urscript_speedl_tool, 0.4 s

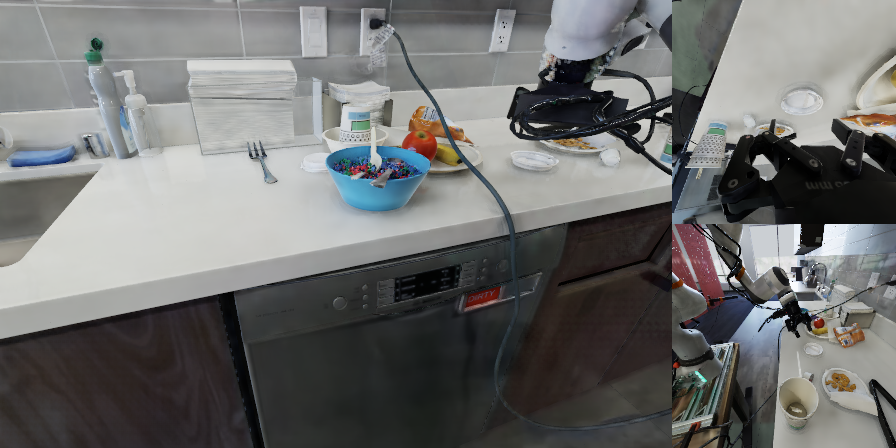R 416 164 640, 35 75 56, -86 2 52, 88. Camera 248, 0 50 87, 100 0 0

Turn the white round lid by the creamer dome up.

speedl(in_tool([0.011, 0.006, 0.007, 0.01, -0.02, 0.04]), a=5)
rq_move(0)
